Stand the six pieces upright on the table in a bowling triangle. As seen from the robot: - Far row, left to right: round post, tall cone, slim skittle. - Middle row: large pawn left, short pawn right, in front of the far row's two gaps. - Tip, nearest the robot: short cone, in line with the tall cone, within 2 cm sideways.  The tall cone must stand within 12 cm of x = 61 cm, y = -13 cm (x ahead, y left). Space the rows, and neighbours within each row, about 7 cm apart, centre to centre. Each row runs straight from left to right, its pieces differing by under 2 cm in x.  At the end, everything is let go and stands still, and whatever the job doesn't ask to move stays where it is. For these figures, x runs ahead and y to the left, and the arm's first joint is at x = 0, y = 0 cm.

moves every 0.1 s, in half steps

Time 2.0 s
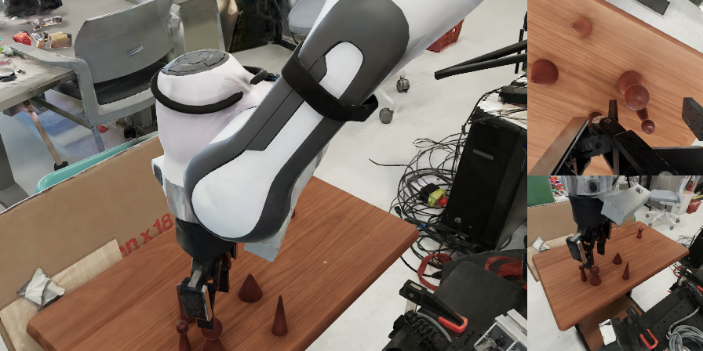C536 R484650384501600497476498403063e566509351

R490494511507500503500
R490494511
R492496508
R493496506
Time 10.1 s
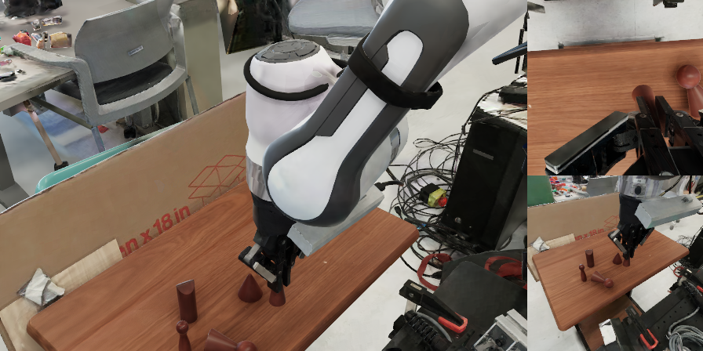C536 R506652397500600500431500428014e575504350

R505498497
R500496500
R499496502
hold
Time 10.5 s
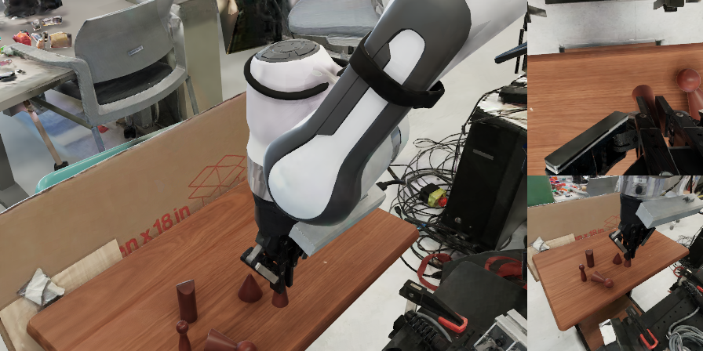C536 R507651396500600500431500428014e575504350

hold
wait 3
R496500519
R492500537
R483500586
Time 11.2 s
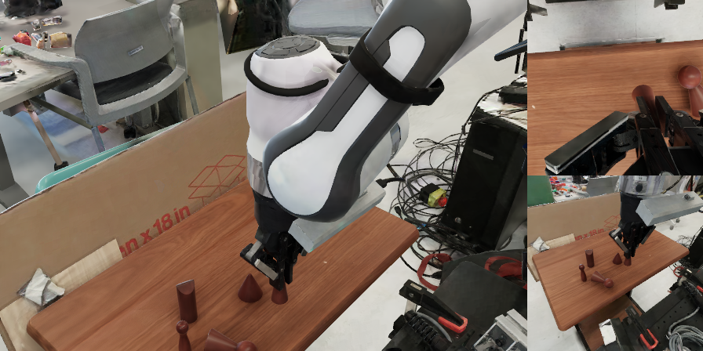C536 R507650398500600500430500429014e575504351

R475504629
R469510672
R464518695
R457526703498494500490
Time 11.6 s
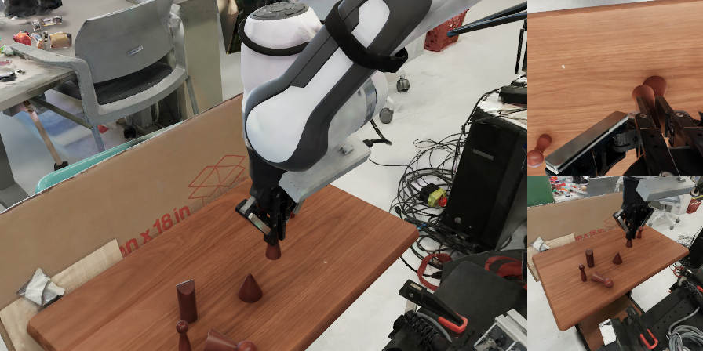C536 R504647420500600502429502430014e572508357

R452530705496494501490
R447532702496494501490
R445532702494494501490
R446532691494494501490
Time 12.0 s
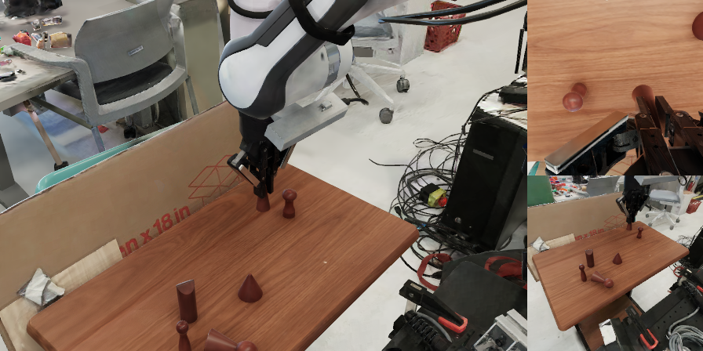C536 R500647447501600502429502429014e565518370

R448534681494494501490
R457552640495494503490
R462568601495496503490
R473592560495496503490
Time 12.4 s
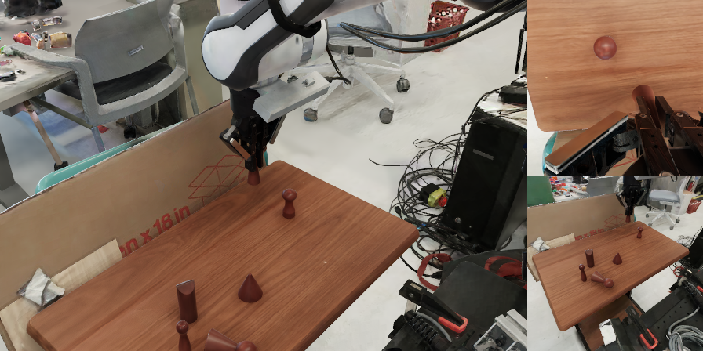C536 R496650466502600502429502429014e560530380

R479604534497496503490
R484602520497494503490
R488592517497494505490
R486570520499496506490
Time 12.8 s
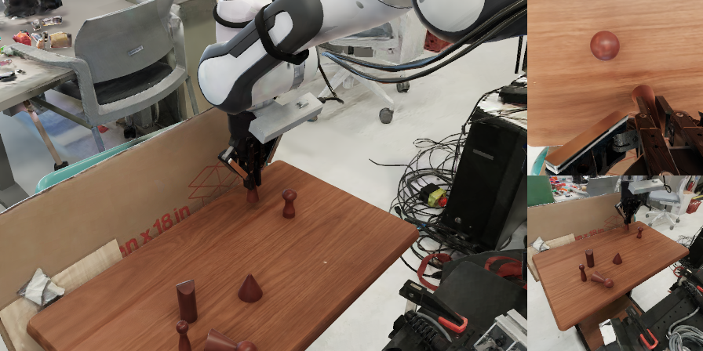C536 R495661467504600500430503429014e557538384

R486552520500496508490
R486536518500496508490
R488526517500496508490
R489524515500496508490
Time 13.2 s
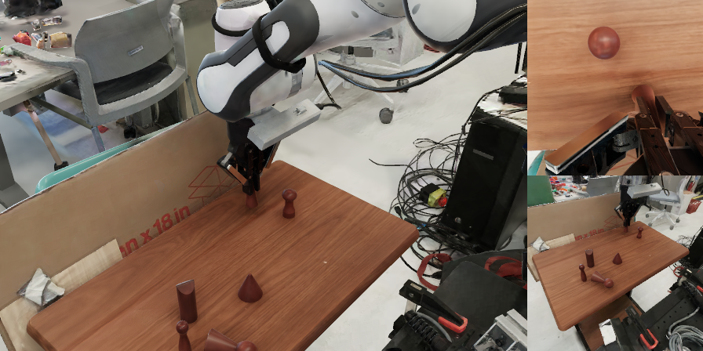C536 R495663468504600500430503429014e556540385

R491524514500496508490
R491526512500496508490
R493524512500496508490
R496518509
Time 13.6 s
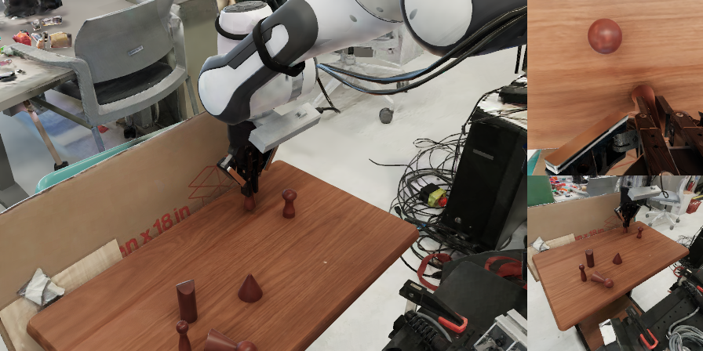C536 R494666469501600500431501428014e556542386

R497510505
hold
R498496499
R497496497
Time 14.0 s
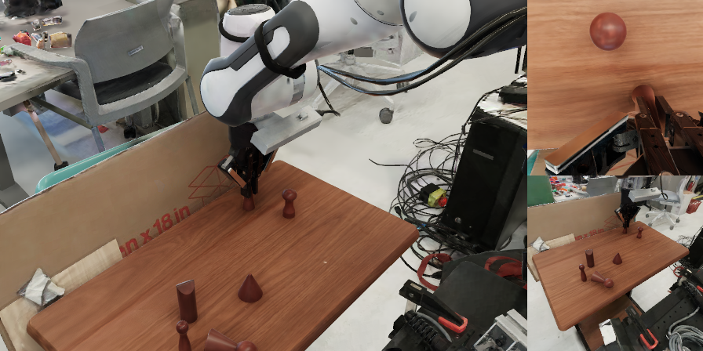C536 R494667470499600500431500427014e556543387

R500496498
hold
hold
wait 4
R502494500500502498530
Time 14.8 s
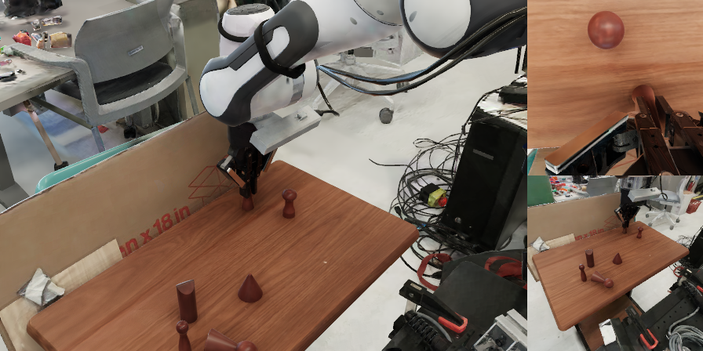C536 R493667470499600500431499427014e556543387

R501490498500502498530
R503478497500502498530
R503466497500502498521
R505428495500502498512
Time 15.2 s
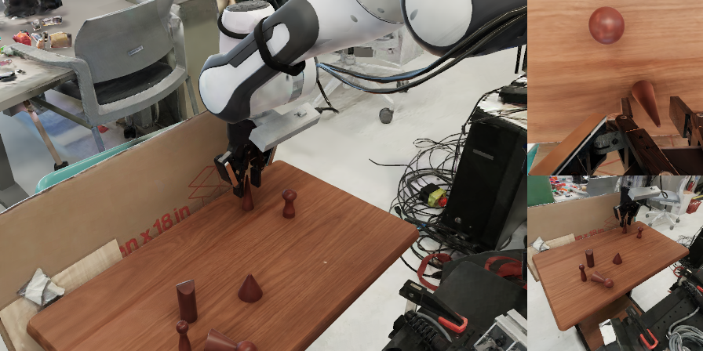C536 R492665471498600501431500427043e557541386

R506394492
R511396477500500498500
R514408462500498498500
R519446413502490501500
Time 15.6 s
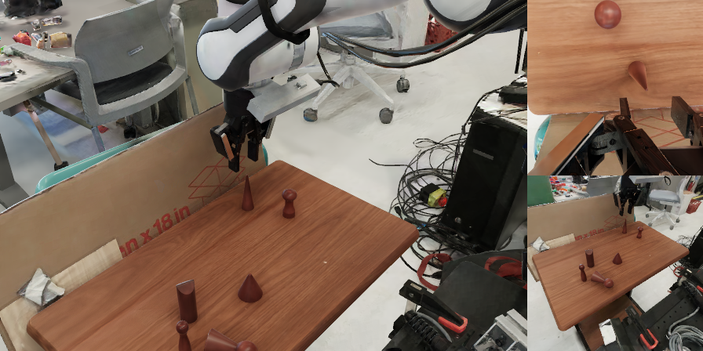C536 R491651471496600503432499427044e559534383

R519476370507484504500
R519494329513476511507
R523496301516472517507
R529492284517470519510
